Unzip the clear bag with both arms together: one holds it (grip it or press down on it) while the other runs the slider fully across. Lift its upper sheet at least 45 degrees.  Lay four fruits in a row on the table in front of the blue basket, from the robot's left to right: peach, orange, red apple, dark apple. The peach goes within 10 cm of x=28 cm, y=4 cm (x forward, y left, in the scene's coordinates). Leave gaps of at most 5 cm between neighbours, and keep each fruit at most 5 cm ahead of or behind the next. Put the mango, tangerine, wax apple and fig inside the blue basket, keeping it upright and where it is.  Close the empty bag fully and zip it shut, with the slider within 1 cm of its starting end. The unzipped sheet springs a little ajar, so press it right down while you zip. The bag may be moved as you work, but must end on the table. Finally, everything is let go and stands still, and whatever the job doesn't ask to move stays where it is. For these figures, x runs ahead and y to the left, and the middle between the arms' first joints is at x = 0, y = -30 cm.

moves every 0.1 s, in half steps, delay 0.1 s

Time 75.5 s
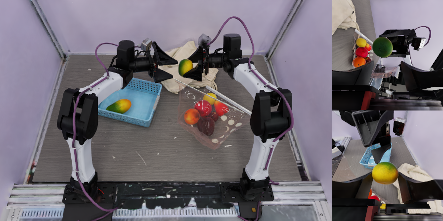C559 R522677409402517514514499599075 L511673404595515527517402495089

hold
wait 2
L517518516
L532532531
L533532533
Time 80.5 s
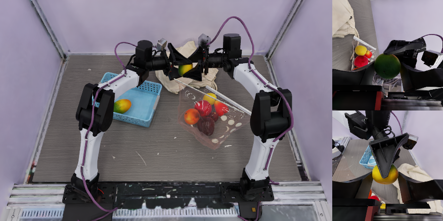C559 R522677410403517515515499599075 L526679412595516527518402496075

hold
R500500500502500500514
R500498500502500500514
R500498500502500500513
L501490502
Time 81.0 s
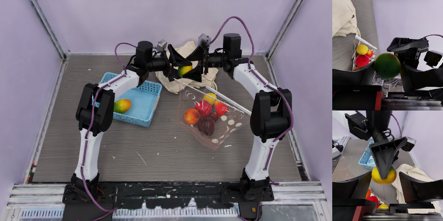C559 R522676410402516515515496599088 L526682411595519527520402498075

R501504496 L501482502505500495490
R501504496 L501482502505500495490
R501504496 L501482502505500495490
R529500493 L501482502503500495490
R557496487 L501484502503500495490
R583492481490504498500 L501486502
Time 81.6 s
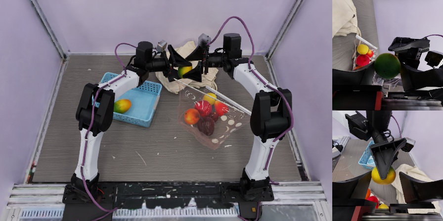C559 R524677410403517515515497599088 L526681411595517527519402496075

R598484477489506495500 L502490500
R591486465483514494500 L473492493500498502490
R576492453478520490500 L444492486498496508490
R561506445474524489488 L418498482497488520490
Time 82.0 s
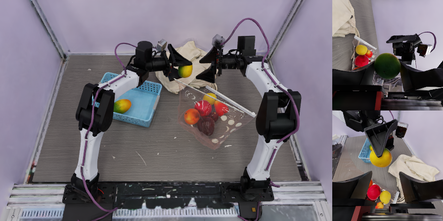C559 R538679409405522522523504597088 L525680411595517527518402496075

R557528444468530488488 L398502487499480531490
R545532462474524489491 L421506495501482529490
R547542466470528488500 L424530498498478534490
R549544469468530488500 L423558502492476541490
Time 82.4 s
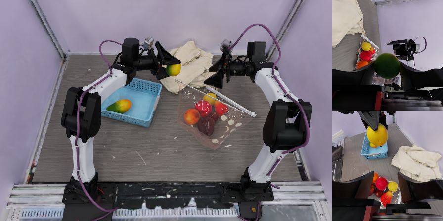C559 R546681401410530531536513592076 L511674410590523536527404495075

R543538469471526491500 L432572500488478538490
R547536466471528491500 L419570501487474542490
R549536467470530488500 L408564504489472543490
R543534469471526491500 L419554501490476539490
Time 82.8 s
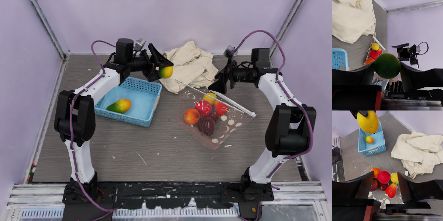C559 R553687397416539538548521585076 L502680409582538543541409502075

R545538468470528488500 L413552501492476541490
R548542465470530488500 L408558498491474543490
R541540467471526491500 L420558497490478539490
R546540464469530490500 L412560497487476542490
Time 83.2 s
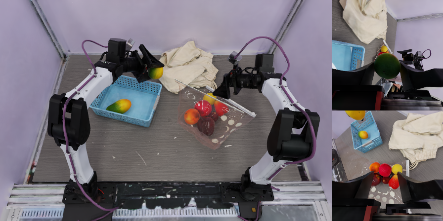C559 R559693392424549543560528575076 L490683410570550552554416508075

R548542465469532490500 L408560498489476545490
R541538467473528491500 L421556495488480538490
R544542464471530491500 L413554495490476541490
R548544463470530488500 L404556495489474545490
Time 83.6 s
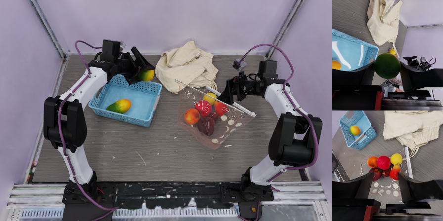C559 R565698388432557546570533563076 L480687411556560557564425516075

R542540465473526491500 L419554492490478539490
R542544463469528490500 L411560494487476542490
R542550463469532490500 L405566493487474544490
R535542467473526491500 L418558492488478540490
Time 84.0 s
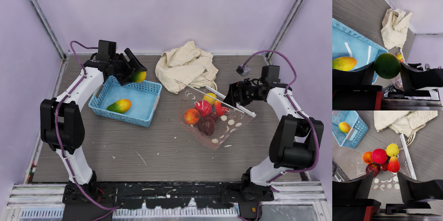C559 R570704383441566547579536549076 L470691412540568561572435524075

R526550478472530489500 L409562492487476542490
R516552494470532488500 L404564495487476544490
R509548498474528489500 L417558494488478538490
R504538501481520493500 L411566494488476540490
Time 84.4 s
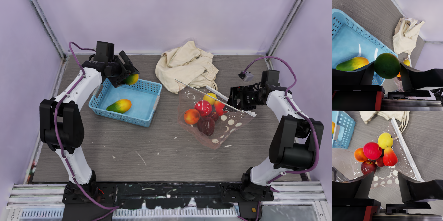C559 R574710380452574546587536533076 L460696413523573564578446533075

R502530500486510497500 L406574495487474544490
R500524500490506500500 L417570494486478540490
R498522500492502500500 L415578502487476542490
R498520500494502500500 L413592503487474546490
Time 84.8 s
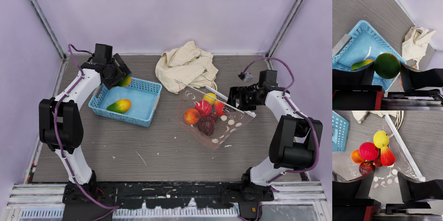C559 R574711380455576546589536529076 L451700414507576565580457541075

R498520500494502500500 L423594502486476542490
R496518499494500500500 L432608500484476541490
R496512499 L445604499485478537490
R496504499 L451598498487480536490
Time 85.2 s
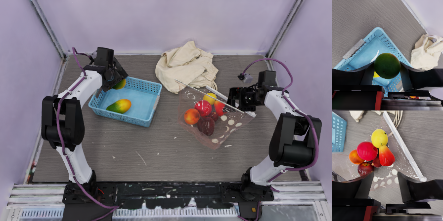C559 R574713380455578544589537527076 L443708415490577563581470550075

L457590498488482532490
L467578494489486528490
L475568492488490522490
L480564491489492518490
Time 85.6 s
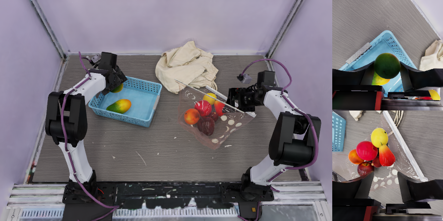C559 R574714380455578544589537527076 L439715416480576561580477555075

L482564489488494516490
L483566485488494514490
L485564484486494513490
L486562482486494513490
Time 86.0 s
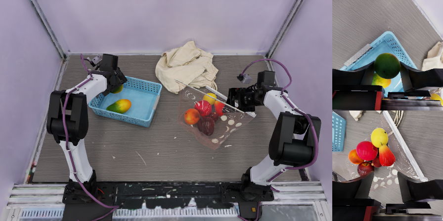C559 R574714380455578544589537527076 L439718416478576561580478556075

L487562485487496511490
L487558485487496511490
L486556482487496511490
L486550482487496511490
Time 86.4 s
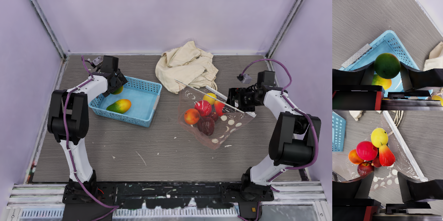C559 R574714380455578544589537527076 L439719417478576562580478556075

L486548482487496511515
L486548482487496511515
L486548480487496511514
L488544481487496511500
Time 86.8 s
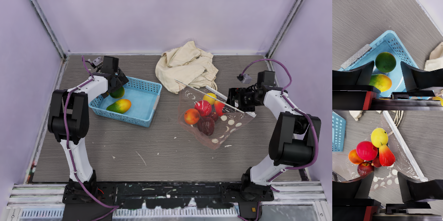C559 R574714380455578544589537527076 L438721416476576561580480557089

L492532484490498508500
L494512490495498505500
L495502495
L495500495
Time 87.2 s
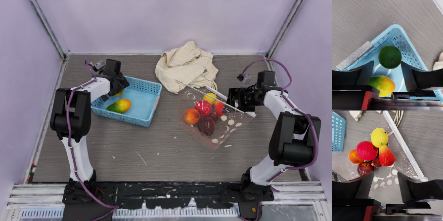C559 R574714380455578544589537527076 L438725415474577558580484558089

L497500495
L499500496
L499500496
hold
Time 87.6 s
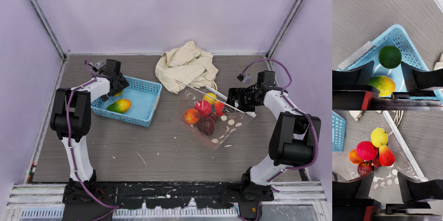C559 R574714380455578544589537527076 L437725415473577557580485558089

hold
hold
hold
hold
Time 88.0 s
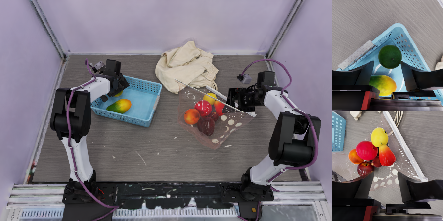C559 R574714380455578543589537527076 L437726414473578557580485559089

hold
L501496504
L501496504
L501496504
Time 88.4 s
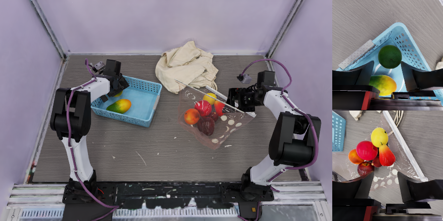C559 R574714380455578543589537527076 L437726414473578556580486559089

R500500494493490502500 L505468495
R501504486486480505500 L510440486
R499506485484478506500 L511432482
R499520485482472508500 L511400488
R500532482479468511500 L513378499509500498500
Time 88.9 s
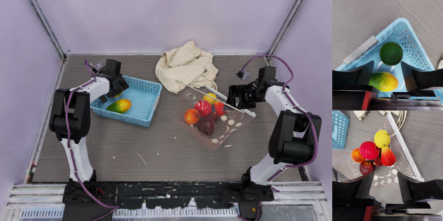C559 R574711381451579538587537534076 L437723410472580553580488559089

R502528484481470510500 L509388504509500498500
R505522489485470511500 L508386502509500498500
R503518486485468511500 L505392495
R503518488487472511500 L505406495
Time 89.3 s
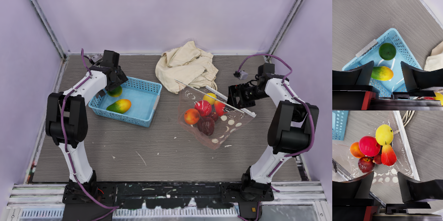C559 R575712382446580527581540544076 L438709411473579555580487558089

R509522513496468509500 L507424498
R514526534506464508500 L505448495
R503536536507470506500 L506466493
R488548522504480507500 L505468497
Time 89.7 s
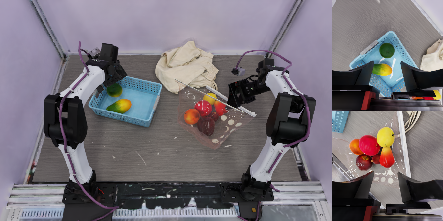C559 R576712387443579522574538555076 L438704411473579555580487558089

R472558497494490509500 L506466501508498500500
R465560493494496509500 L507464504509498498500
R463562491489496510500 L507466506509498498500
R464564487487498509500 L502470507509500498500
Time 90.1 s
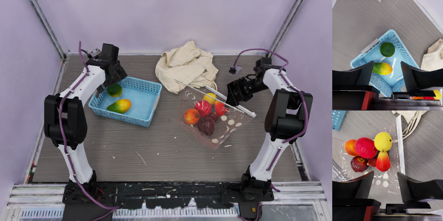C559 R574716390442579521570536561076 L439702410473579555580487558089

R472556489487500509500 L499482506
R474554487487502509500 L500494502
R477548484485502509500 L500504502
R479548485485502509500 L499506504
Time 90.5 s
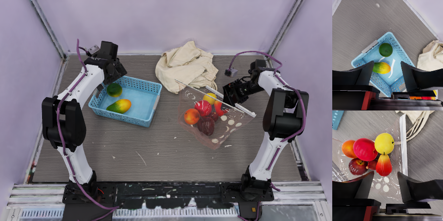C559 R572719390441578521570536562076 L439699411473577557580485558089

R480548483485502509500 L500508502
R478550480484502508500 L500506502
R479550478484502508500 L500506502
R479548478484502508500 L500506502
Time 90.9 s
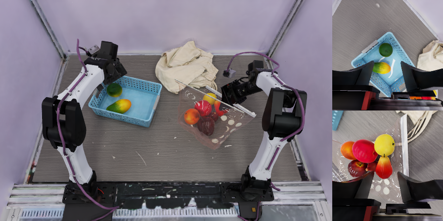C559 R570721391441578520570537561076 L439699411473577557580485558089

R483544477484502508500 L500506502
R487540478484502508500 L500506502
R488538481485502509500 L500506502
R488538481485502509500 L500506502
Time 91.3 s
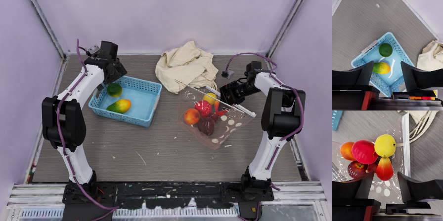C559 R569722390441578520570538561076 L439699411473577558580484558089

R490536481486502507500 L500508500
R489536479486502507500 L500508500
R491532479486500507500 L500508500
R493520486492500506500 L499508498
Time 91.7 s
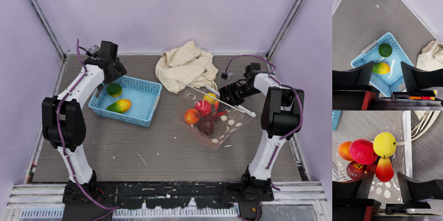C559 R568725388439577516569543558076 L439699411473577558580484558089

R499510496 L499508498
R505508497 L500508498
R506506501 L500508498
R508506502 L500508498
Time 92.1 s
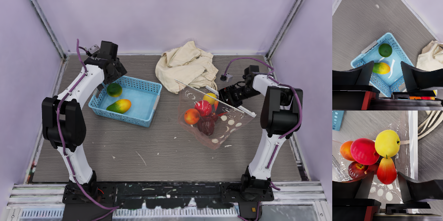C559 R567725388437576515568545558076 L439699411473577558580484558089

R508504502 L499506498
R508504502 L500506498
R506504501 L500504498
R506504501 L500504498
R506504501
R506504501
R504504501
R504504501
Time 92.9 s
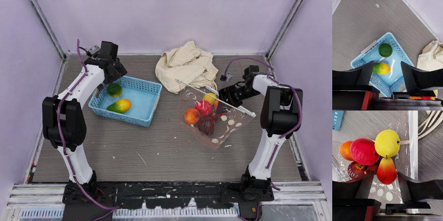C559 R567726388437576515568545558076 L439699411473577558580484558089

R504504501
R504502501
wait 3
R502502500500500498463
R502502500500500498463
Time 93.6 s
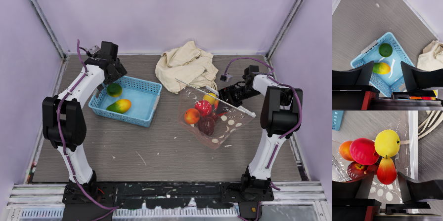C559 R568726388438577516569543558065 L439700411473577557580485558089

R499500498498500500474
R499498498498500501481
R499498498498500501481
R499498498498500500481
R497496497
R499498498
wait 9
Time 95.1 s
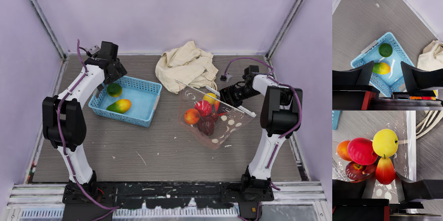C559 R568726388438577515569543558058 L439700411473577557580485558089

R506476500 L523480498499510489500
R513456497 L547460493499520477500
R507428504511494505490 L568446490500530467500
R495402511524486510490 L582430492503534462500
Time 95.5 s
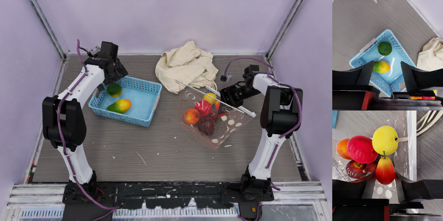C559 R569725387440579512570544557058 L442700410481581556582482554089

R492408517528486511490 L569430495506528468500
R473394524533484514490 L568428492508528469500
R454382534539482518490 L570428491508528469500
R443378537540480520490 L573426489510528467500
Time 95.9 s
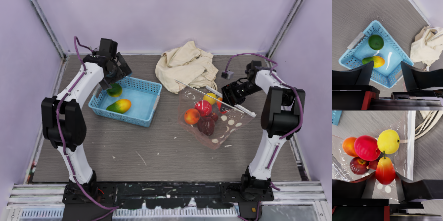C559 R570718389440579514566539564058 L450698409498583555585472545089

R430374540544476523490 L577418488511530466500
R418372539546472524490 L581416487511532464500
R421380534544474523490 L575416488513530466500
R418380533544474523490 L579414489513532464500
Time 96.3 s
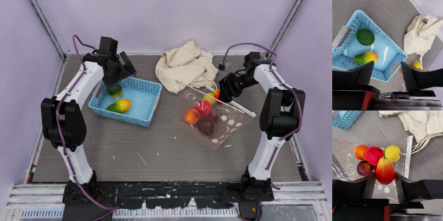C559 R563709395436575518558532575058 L459694408515583554584461536089

R416378533545474526490 L582416485511532464500
R420382532543474525490 L577414488513530464500
R412382532547472526490 L580416487513530464500
R407382533549472527490 L582422485512532462500
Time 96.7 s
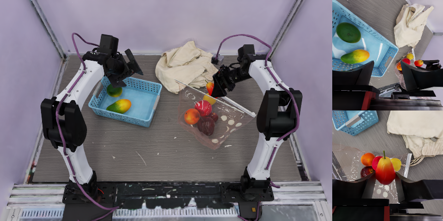C559 R554702399432570520550525583058 L467691406532580551582449527089

R410388529548474524490 L577422488513530464500
R404384528550472525490 L582420492514532462500
R401380527551470525490 L588420495514532460500
R410384523549472527490 L581428497514530462500
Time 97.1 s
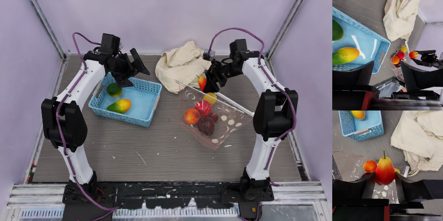C559 R544696402428566521540515590058 L476686404548574547577439518089

R404384523551470527490 L585436498512532462500
R400388522551470527490 L587446499508532461500
R406392520548472524490 L581448499507530463500
R426402515539476524490 L589446497508532459500
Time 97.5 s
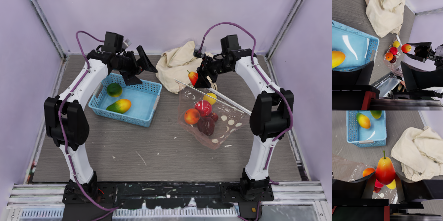C559 R533690405423560522530503595058 L486683404563566541570429508089

R452418509530482522490 L596442495508536452500
R472432505522488520490 L603440499508538451500
R479438503520490517490 L601442498508538451500
R479438503518490517490 L587444497507534456500
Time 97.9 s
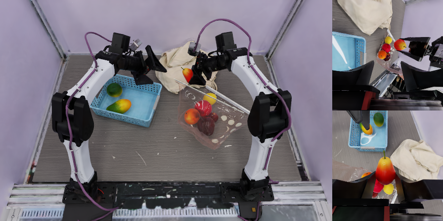C559 R530688406421558523527498596058 L496683403576557532559420501089

R479440501518490517490 L573444496507528463500
R480442497517490516490 L561442496508524467500
R484448496513492514490 L554444497509520471500
R489456493510494511490 L548448497508518475500
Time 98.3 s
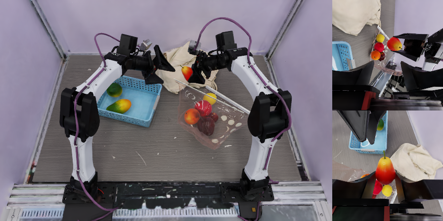C559 R528684407418552524525495597058 L506682404586545523548412496089

R493470494507496506490 L542452496508518477500
R497486497 L538454497505516479500
L536456495505516479500
R502510500 L534458494505516481500
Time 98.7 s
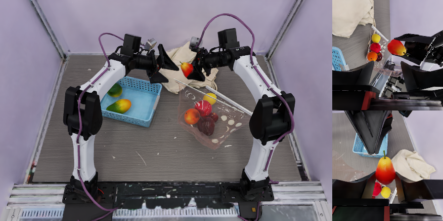C559 R527679407416548524523491597058 L510681404589541520543410494089

R502512500 L532458494507514481500
R502510500 L527458492506512483500
R502510500 L520458493506510485500
R502510500 L516460492505510487500
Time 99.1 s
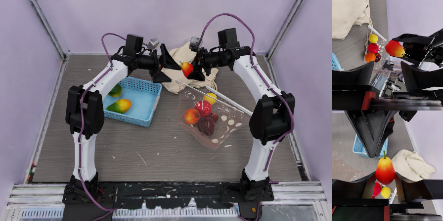C559 R527679407416548524523491597058 L512680404591537518539408492089

R502510500 L515464491505510489500
R502510500 L515466491504510491500
R502510500 L514468493504508491500
R502510500 L512470493504508491500
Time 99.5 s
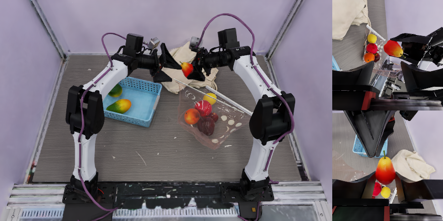C559 R527679407416548524523492597058 L513678404592535517537408491089

R502510500 L507480496503506495500
R501508502 L503488497
R501508502 L500492500
R501508502
